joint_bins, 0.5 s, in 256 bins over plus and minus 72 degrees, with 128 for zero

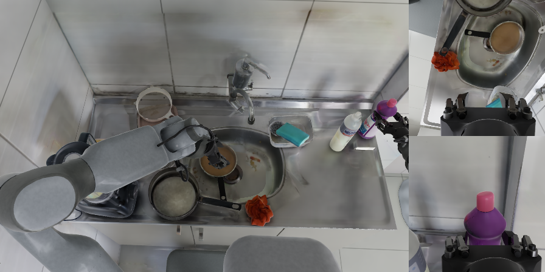R joints -28 22 -8 64 67 -13 -17, 703 -567 308, 90 10 -43, 11 -99 0, 62. L joints -89 -66 120 -113 69 -24 -21, 447 23 451, 21 -41 -89, 93 37 5, 59. Camera 29 55 1435, 44 3 -90, 4 -100 -1

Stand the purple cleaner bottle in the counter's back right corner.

128 127 129 128 128 129 128 214 128 128 128 128 128 128 128 170
